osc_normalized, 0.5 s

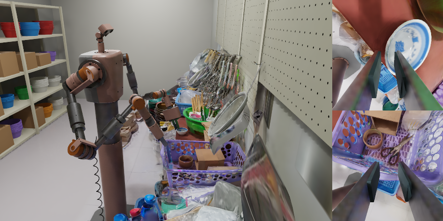R 445 -403 214, 46 18 -87, 38 -93 0, 26. L 480 181 43, 37 -21 -90, 79 -45 43, 17. Camera 573 -1559 819, -10 93 -34, 99 10 0

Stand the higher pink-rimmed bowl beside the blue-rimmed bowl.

[0.000, 0.000, 0.000, 0.000, 0.000, 0.000, 0.33, -0.079, 0.062, 0.350, 0.000, 0.000, 0.000, 0.60]
